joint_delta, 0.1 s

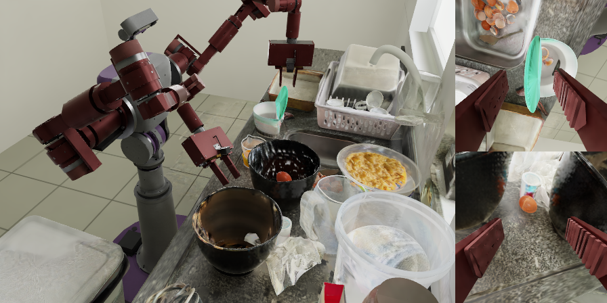R joints 32 87 -10 -116 78 106 112, 413 -193 289, 71 -34 -62, -21 -94 27, 60. L joints -54 57 30 -92 -133 93 24, 470 303 399, 0 -1 -100, -95 -30 1, 44. Camera 699 -1010 975, -28 78 -56, 94 34 0

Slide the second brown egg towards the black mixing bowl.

R496503503483480507551499 L500500500500500500500501
